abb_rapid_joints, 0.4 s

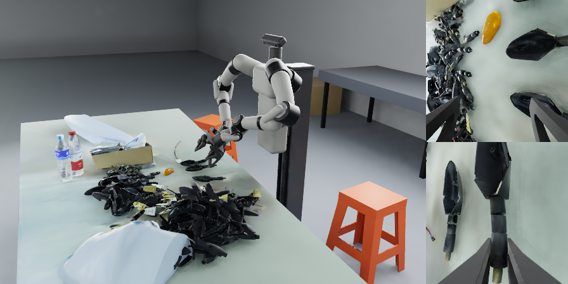R joints -24 59 -87 -118 88 -22 19, 288 -47 31, 57 50 -65, -4 -78 -62, 16. L joints -38 56 -83 -134 -15 46 0, 359 28 129, 62 -40 -67, -73 1 -68, 69. Camera 903 1706 830, -32 -88 -34, -94 34 0
T_ROB_R: MoveAbsJ [-23.9,59.0,-86.7,-118.1,87.5,-22.4,19.1], vmax, fine, tool0;
T_ROB_R: g_MoveTo 15.6;
T_ROB_L: MoveAbsJ [-37.5,56.1,-82.9,-134.0,-15.2,46.2,0.4], vmax, fine, tool0;
T_ROB_L: g_MoveTo 69.0;

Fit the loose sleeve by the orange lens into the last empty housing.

T_ROB_R: MoveAbsJ [-24.1,56.8,-88.4,-115.5,90.2,-25.9,18.6], vmax, fine, tool0;
T_ROB_R: g_MoveTo 0.0;
T_ROB_L: MoveAbsJ [-37.6,56.3,-82.8,-133.7,-15.1,45.8,0.4], vmax, fine, tool0;
T_ROB_L: g_MoveTo 70.2;
